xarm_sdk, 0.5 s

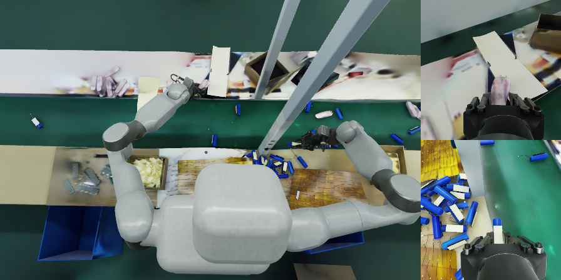R 404 -402 70, 8 46 -88, 99 -17 0, 19. L 724 74 74, 59 -34 -73, -51 -86 -2, 41. Camera 16 6 1336, 30 1 -95, 2 -100 -1
right.set_servo_cartesian([404.0, -402.5, 70.0, -179.9, -27.8, 80.4])
right.set_gripper_position(183)
left.set_servo_cartesian([723.8, 74.3, 74.3, -178.8, -43.0, -31.4])
left.set_gripper_position(390)

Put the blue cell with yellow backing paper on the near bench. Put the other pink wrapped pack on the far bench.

right.set_servo_cartesian([370.0, -458.8, 74.1, -179.6, -28.1, 58.0])
right.set_gripper_position(56)
left.set_servo_cartesian([743.7, 129.8, 76.7, -179.6, -42.7, -14.0])
left.set_gripper_position(174)
